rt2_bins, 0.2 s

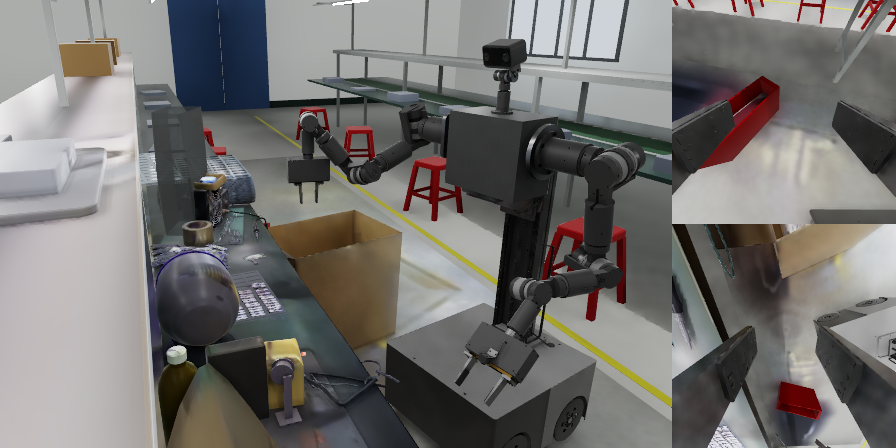R 465 -537 128, 1 0 -100, -93 36 -1, 49. L 569 400 -100, 75 1 -66, 0 -100 -1, 86. Base. Head 0 15. Camera 1462 1104 730, -53 -78 -34, -83 56 0

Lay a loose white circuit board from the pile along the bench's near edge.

0 128 128 128 128 128 128 112 128 128 128 128 128 128 0 134 124 131 128 128
